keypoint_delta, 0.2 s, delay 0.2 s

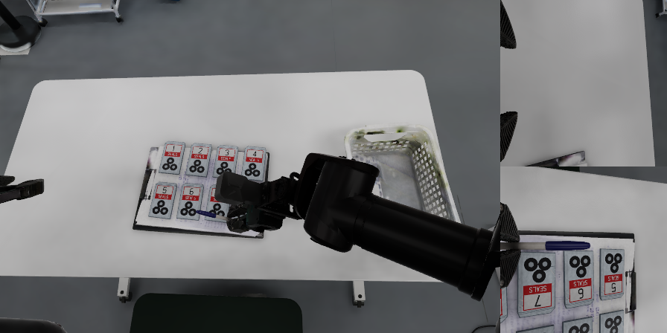R -97 769 217, -58 81 8, 11 -2 99, 8. L -531 674 284, 7 82 56, 99 0 -12, 64. Camera 858, -6 91 41, 100 7 0

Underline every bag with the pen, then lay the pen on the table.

R526513495474476512473477496 L500500500495500500504500499
